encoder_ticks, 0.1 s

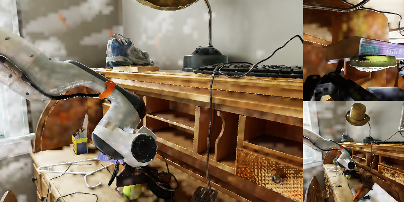R joints -13 61 -14 -73 89 113 -126, 790 -112 90, 55 69 -47, -78 62 1, 83. Camera 236 -655 453, 78 59 -18, 61 -80 1
1905,2738,1891,1214,3065,3329,613,83

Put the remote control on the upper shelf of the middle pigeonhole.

1905,2738,1891,1214,3065,3329,613,80
